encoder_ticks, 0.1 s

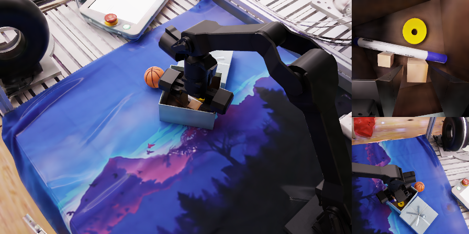R joints 1 129 96 -56 3 69, 429 -1 23, 2 -5 -100, -93 -37 0, 45. Camera 46 397 711, 45 -40 -80, -64 -76 1
2059,3515,3143,1407,2083,2836,45

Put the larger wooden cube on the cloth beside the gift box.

2059,3515,3143,1407,2083,2836,22
